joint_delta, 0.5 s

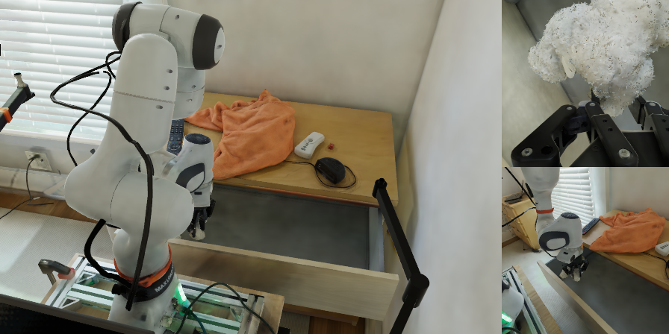R joints -6 32 11 -156 21 185 96, 319 19 -114, -9 6 -99, 91 -40 -11, 37. Camera -489 -365 905, 73 19 -65, 26 -97 0

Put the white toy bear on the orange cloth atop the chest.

R546425455487499396519463
